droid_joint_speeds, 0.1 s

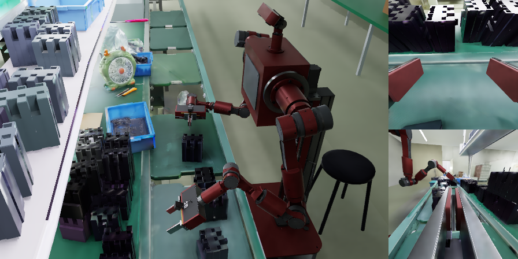R joints 100 -95 -68 -86 84 103 -87, 344 -132 220, 14 99 3, 99 -14 0, 4. L joints -76 -87 111 -137 18 74 -16, 469 420 144, 78 -1 -63, -2 -100 -1, 91. Camera 473 1313 1171, -9 -82 -56, -99 10 0

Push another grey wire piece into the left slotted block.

[-0.04, 0.00, -0.02, 0.20, 0.07, 0.03, -0.32, 1.00, 0.00, 0.00, 0.00, 0.00, 0.00, 0.00, 0.00, 0.01]
